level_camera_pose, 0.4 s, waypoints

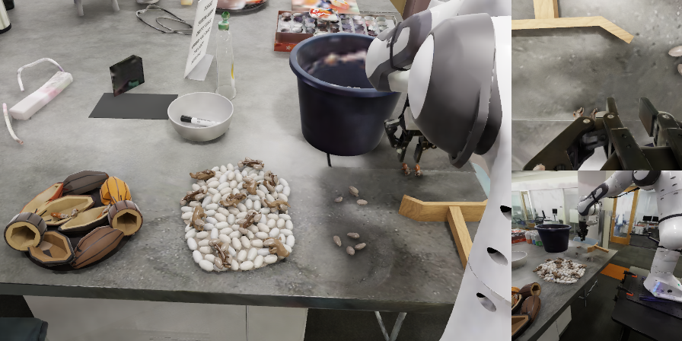R 336 605 761, 2 100 5, -100 2 4, 30. Camera 717, 1 65 76, 100 -1 0
R584651440502600505400502504030

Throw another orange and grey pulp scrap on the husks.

R602658459500600505400500509030
